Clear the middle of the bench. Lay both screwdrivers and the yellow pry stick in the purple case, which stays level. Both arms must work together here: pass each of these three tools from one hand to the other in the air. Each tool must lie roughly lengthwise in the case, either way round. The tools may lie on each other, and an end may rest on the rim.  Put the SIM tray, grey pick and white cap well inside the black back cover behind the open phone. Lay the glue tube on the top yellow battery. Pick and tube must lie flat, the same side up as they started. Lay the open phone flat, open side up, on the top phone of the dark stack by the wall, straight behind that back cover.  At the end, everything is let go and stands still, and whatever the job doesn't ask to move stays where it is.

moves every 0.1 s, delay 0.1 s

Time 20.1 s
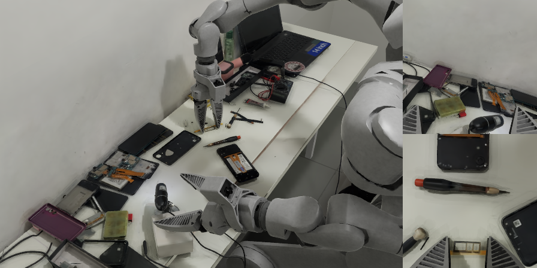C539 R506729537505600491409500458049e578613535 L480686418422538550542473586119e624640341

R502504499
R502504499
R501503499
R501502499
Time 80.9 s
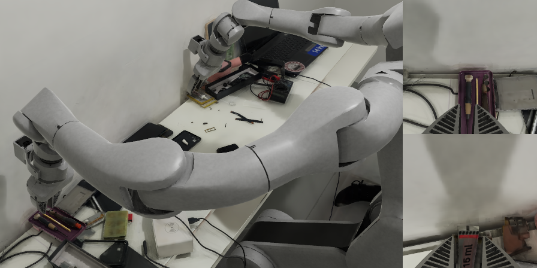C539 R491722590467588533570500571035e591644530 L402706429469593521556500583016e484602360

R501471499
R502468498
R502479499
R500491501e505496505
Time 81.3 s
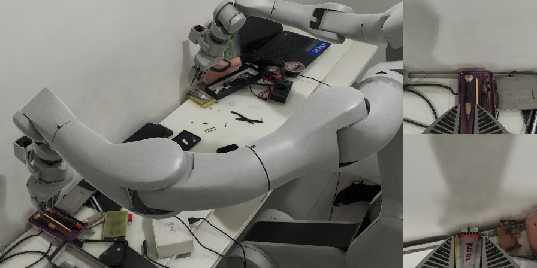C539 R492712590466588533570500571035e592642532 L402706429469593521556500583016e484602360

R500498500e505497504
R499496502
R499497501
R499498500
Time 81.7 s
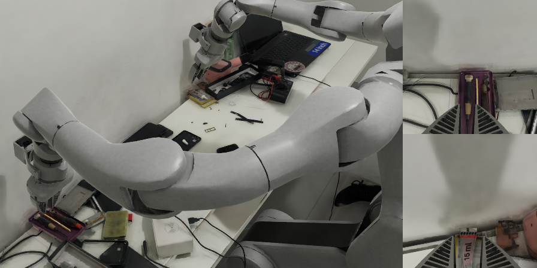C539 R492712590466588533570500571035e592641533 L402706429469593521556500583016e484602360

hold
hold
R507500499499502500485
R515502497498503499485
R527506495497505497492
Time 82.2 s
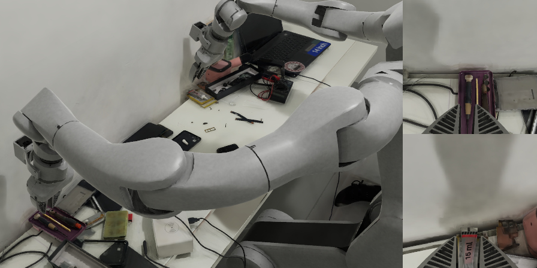C539 R494711589467589532571501570018e595640534 L402706429469593521556500583016e484602360

R534508493496506496500
R533508494497505496500e533479520
R529496506499506497500
R518491507499505499500
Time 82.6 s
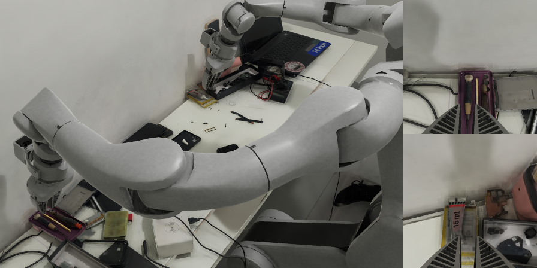C539 R507715584475592528576501565018e604637538 L402706429469593521556500583016e484602360

R513493506500503500500
R507497503
R504500501
R502501500
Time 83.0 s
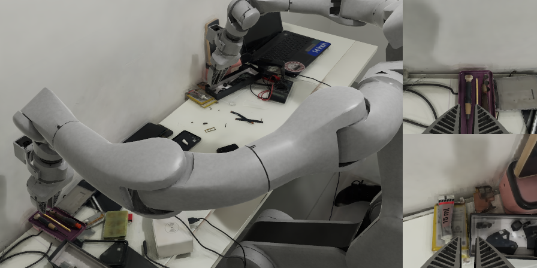C539 R509714585475592529577501563018e608633541 L402706429469593521556500583016e484602360

hold
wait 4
Re502485506
Re504471510
R494487507e503462511
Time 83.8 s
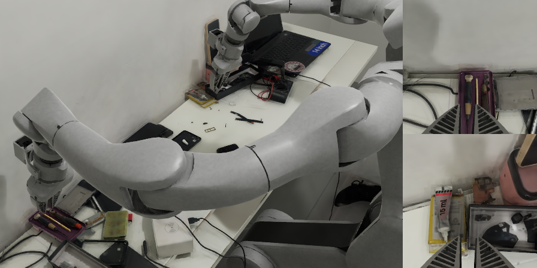C539 R512717584477593528577500564018e609631542 L402706429469593521556500583016e484602360

R493487507e500460510
R489483507500501504500e498456509
R484479507500502505500e496452508
R484477509501502506500e496455506
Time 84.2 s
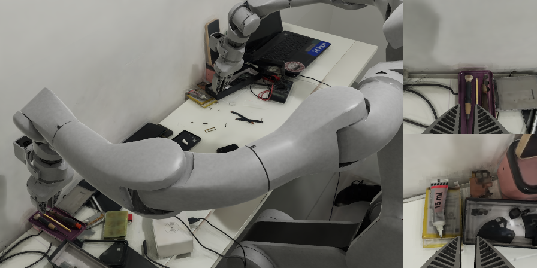C539 R512718583479594528576498564018e609620545 L402706429469593521556500583016e484602360

R491484509501502504500
R500493506
R503498504e501475503
R504500504e501476503
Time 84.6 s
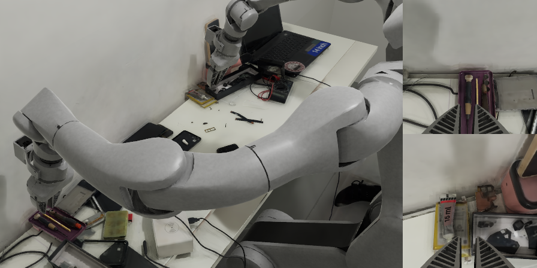C539 R510715584477593529577499564018e608615546 L402706429469593521556500583016e484602360

R501496505
R502495507
R506499506
R508504503
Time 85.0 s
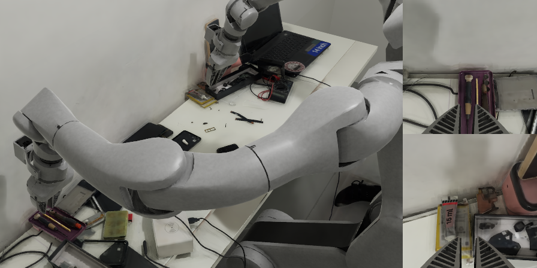C539 R508713585475592529577501564018e608612546 L402706429469593521556500583016e484602360

R508505502
R505504501
R503503501
R503503501
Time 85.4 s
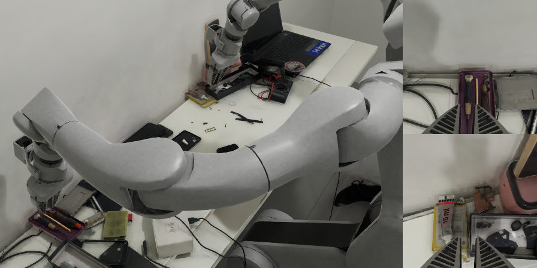C539 R509713585475592529577501563018e608610546 L402706429469593521556500583016e484602360

R503502501
R502501501
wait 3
R500506501
R499511503500501500500
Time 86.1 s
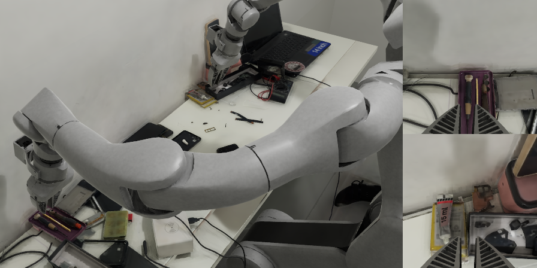C539 R510714585475593529578501563018e608611546 L402706429469593521556500583016e484602360

R498518505
R498521506500502499500
R499519504
R499516502
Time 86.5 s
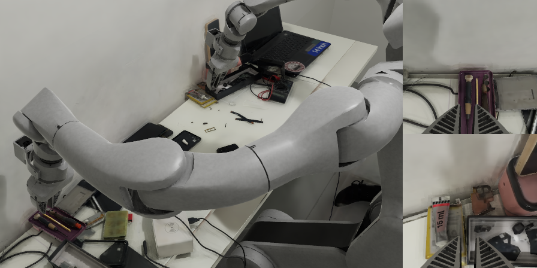C539 R508720588476593530579501561018e605613545 L402706429469593521556500583016e484602360

R500512501
R500509502
R500505501
R501503500
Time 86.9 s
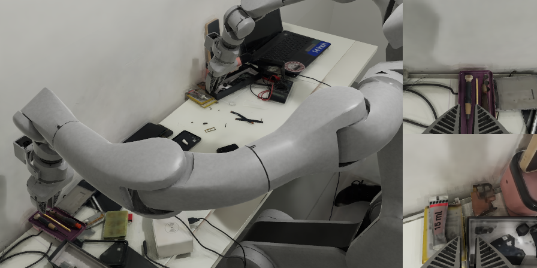C539 R508722588476593529579501561018e604614545 L402706429469593521556500583016e484602360

R502503500500499500495
R502503500500499500495
R502503499500500499495e499497500
R501502499500500499495e498496500
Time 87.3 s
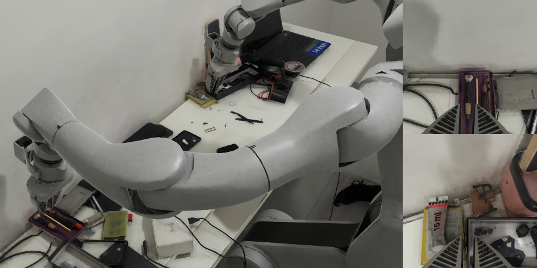C539 R509724588477593529579500561014e604614545 L402706429469593521556500583016e484602360

R496496501501500501495
R498498501500500501495
R500499501500500500495
hold
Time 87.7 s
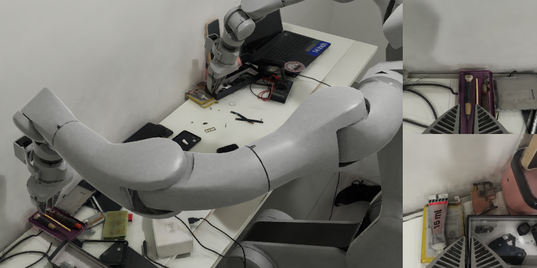C539 R508723588476593529579501561003e604614545 L402706429469593521556500583016e484602360

hold
hold
hold
R502501498500499500500
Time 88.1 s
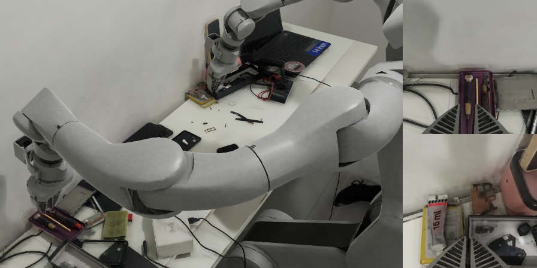C539 R508723588476593529579501561002e604614545 L402706429469593521556500583016e484602360

R504501498500498500500
R506500497500496500500
R508500497500494500500
R509500496500494500500
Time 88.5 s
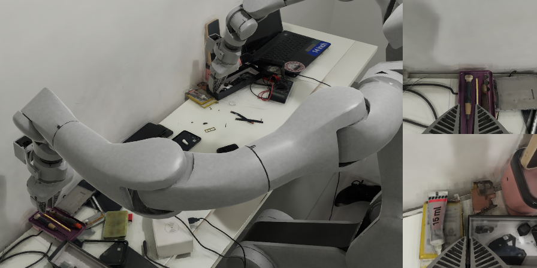C539 R510723587475593528576500565002e606613546 L402706429469593521556500583016e484602360

R510500496500495500500
R509500495500494500500
R509500495500494500500
R509499496499494500500
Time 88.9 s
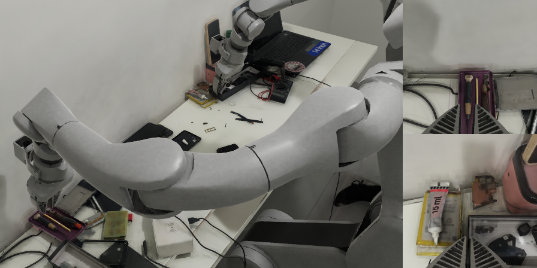C539 R513723586473592527570500571002e611612546 L402706429469593521556500583016e484602360

R510499496499494500500
R509500497500495500508
R508500496500496500500
R506500497500497500500
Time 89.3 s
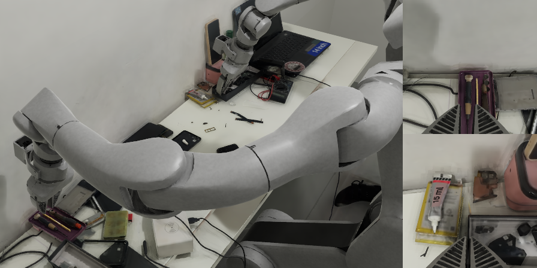C539 R516723584471593524565501576002e615611546 L402706429469593521556500583016e484602360

R505500497500497500500
R503501498
R502501499
R501501499500500500514
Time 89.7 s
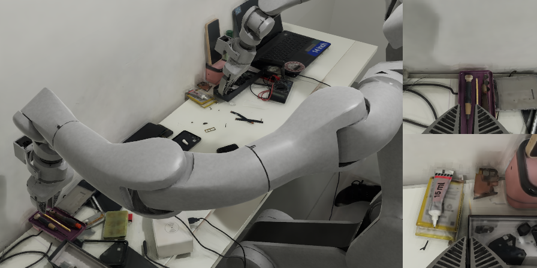C539 R517723584470592524563501577002e616611546 L402706429469593521556500583016e484602360

R501501499500500499514
R501501500500500499509
hold
hold
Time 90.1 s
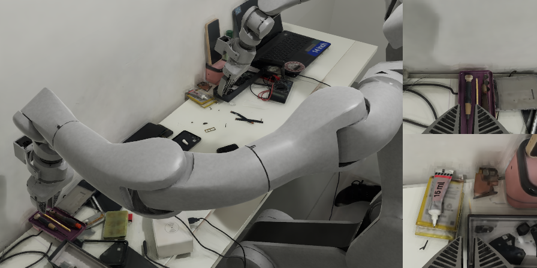C539 R517723584471593524563500577014e616611547 L402706429469593521556500583016e484602360

hold
R501496499
R503493498
R504485497
R505480495
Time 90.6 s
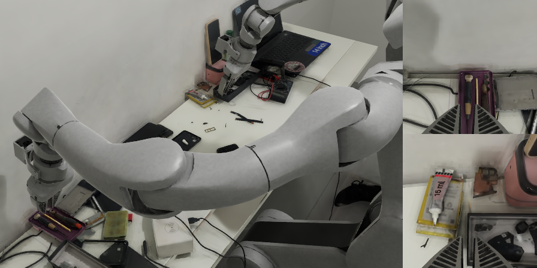C539 R519721583471593523563500577014e617610547 L402706429469593521556500583016e484602360

R502478500502500500495
R498479504504501500495
R490486512506501499495
R483493520508501499495
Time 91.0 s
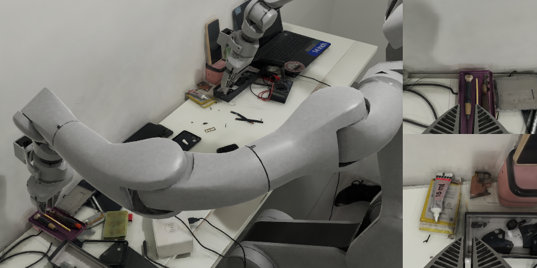C539 R519714584473592528564496577008e617608547 L402706429469593521556500583016e484602360

R480497523509501499495
R481500522509501498500
R483500519508501498500
R484500517508501498500
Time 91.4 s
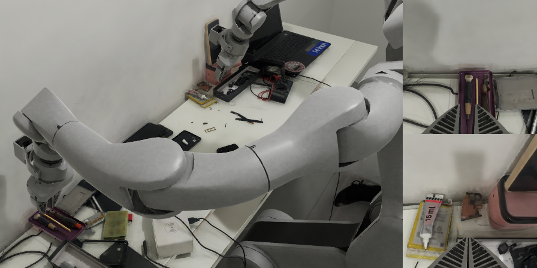C539 R512713593476589539565485574000e610608546 L402706429469593521556500583016e484602360

R488500513506501499500
R490500509504500500500
R495500506
R497500502
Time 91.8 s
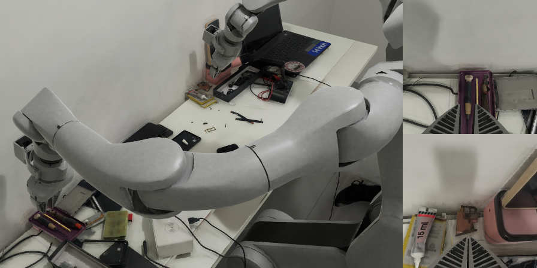C539 R509713597477587544565480573000e605609546 L402706429469593521556500583016e484602360

R498500500
R498500500
R498500500
R498500500
R498499500
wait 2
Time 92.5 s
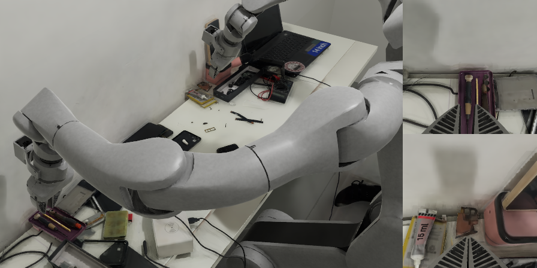C539 R509713597476586544565480573000e604610546 L402706429469593521556500583016e484602360

hold
R496504505501500500500
R493508510503500500500
R490512513503500501500
R488515513503499501500
R489517514503499501500
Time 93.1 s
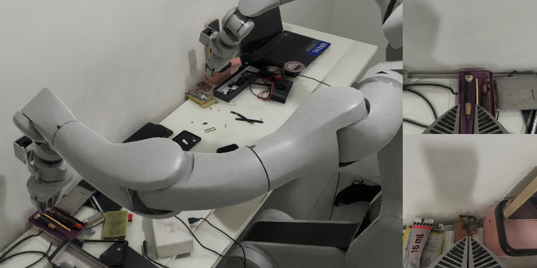C539 R505717602475584548565478572000e600612545 L402706429469593521556500583016e484602360

R490519513503499501500
R494518508
R498517503
R500514501
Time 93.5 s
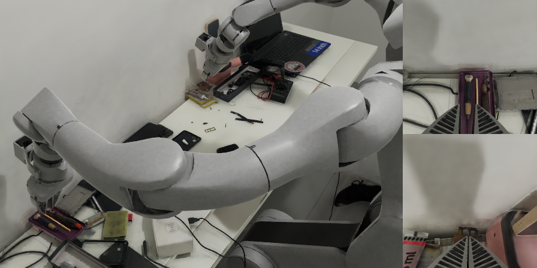C539 R501723606474582550565477572000e597616543 L402706429469593521556500583016e484602360

R502512501
R502509500
R502507500
R501504500
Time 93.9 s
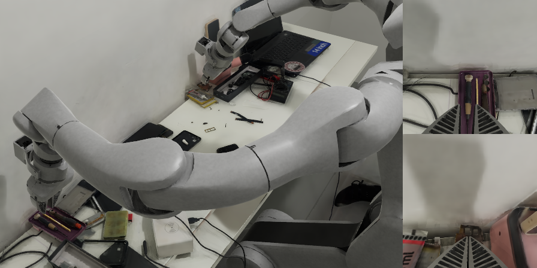C539 R501726606474582550565477572000e596618542 L402706429469593521556500583016e484602360

R502502500
R502501500
R502501501
R502501501
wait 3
R501501500
R500502500
R500502500
R500502500
R499502499
R499503499
R499503499
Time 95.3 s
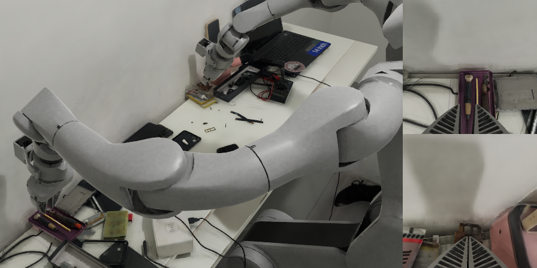C539 R502727606474583550565477572000e595619542 L402706429469593521556500583016e484602360

R500502500
R500502500
R500502499
R500502499
R500503499
R500503499
R500500500
hold
R500499499
hold
R501498499
R501498499
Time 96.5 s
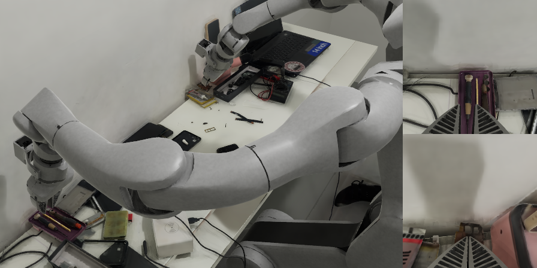C539 R502728606474582550565477572000e595619542 L402706429469593521556500583016e484602360

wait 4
R500501500
R500503500
R500504500
R500505498
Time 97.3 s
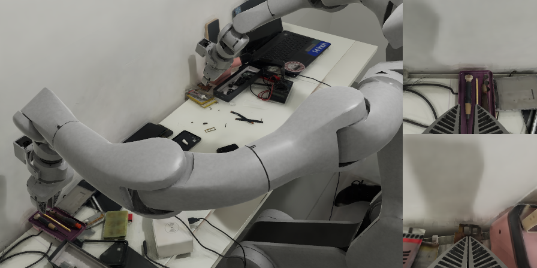C539 R502727607474582550565476572000e596619542 L402706429469593521556500583016e484602360

R501506497
R502505495
R503504493
R505504491
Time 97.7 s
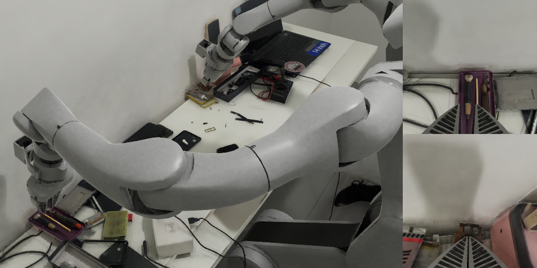C539 R502728606474582551565476572000e596619542 L402706429469593521556500583016e484602360

R506503489
R505501491
R504501492
R503502493
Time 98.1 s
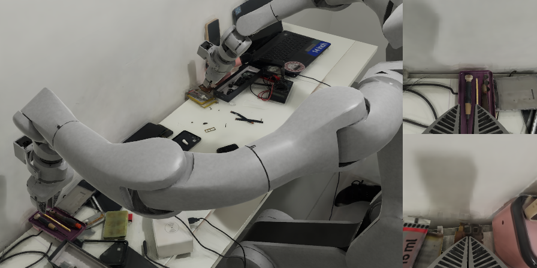C539 R504728603474582551565476572000e598618543 L402706429469593521556500583017e484602360

R503502494
R503502494
R503501494
R503501495
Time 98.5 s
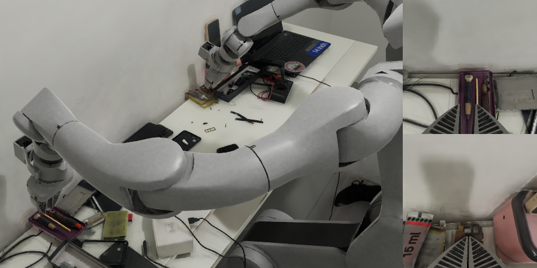C539 R505728601474582551565476572000e600618543 L402706429469593521556500583017e484602360

R502501495
R501501497
R500501498
hold
